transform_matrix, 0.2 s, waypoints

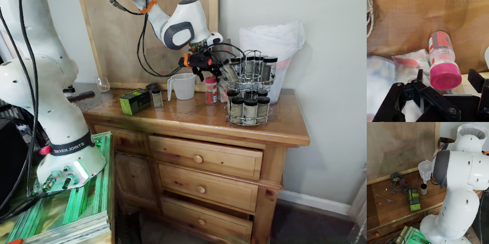R 590 156 117, 34 24 -91, -58 81 0, 79. Camera 206 -599 347, 26 85 -46, 94 -34 -9
matrix: -0.738 -0.580 0.343 0.590 -0.527 0.814 0.243 0.156 -0.421 -0.001 -0.907 0.117; gripper: 0.079

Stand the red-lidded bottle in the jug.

matrix: -0.739 -0.578 0.345 0.594 -0.524 0.816 0.244 0.157 -0.423 0.000 -0.906 0.113; gripper: 0.078
